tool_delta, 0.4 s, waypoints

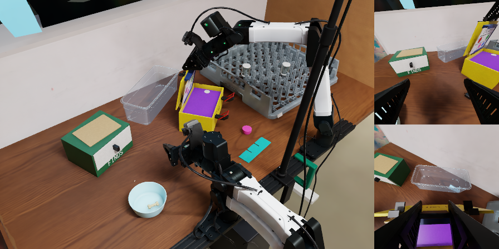R 1 629 1070, -73 64 24, 30 -2 95, 45. L -29 722 750, -62 16 77, 78 6 62, 96. Camera 881, 0 66 75, 100 0 0

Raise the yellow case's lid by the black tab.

R523500517502505499484 L500500500
